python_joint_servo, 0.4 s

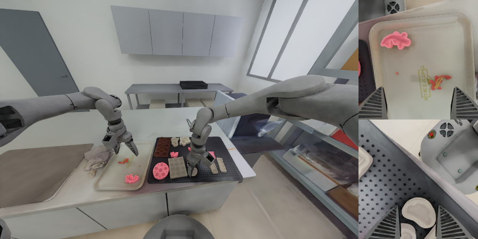R joints 50 -25 -125 -97 -47 53 31, 422 -78 25, 1 0 -100, -73 69 0, 66. L joints -34 67 91 -87 25 -73 -67, 469 346 116, 0 0 -100, 9 100 0, 119. Base. Camera 53 27 644, 84 -1 -54, 1 -100 3
right.servo_j([0.870, -0.434, -2.175, -1.697, -0.821, 0.920, 0.544])
right.gripper.move(0.066)
left.servo_j([-0.588, 1.167, 1.582, -1.527, 0.430, -1.274, -1.168])
left.gripper.move(0.119)
base.move(0.000, 0.000, 0.000)

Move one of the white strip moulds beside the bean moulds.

right.servo_j([0.873, -0.432, -2.175, -1.700, -0.822, 0.922, 0.539])
right.gripper.move(0.068)
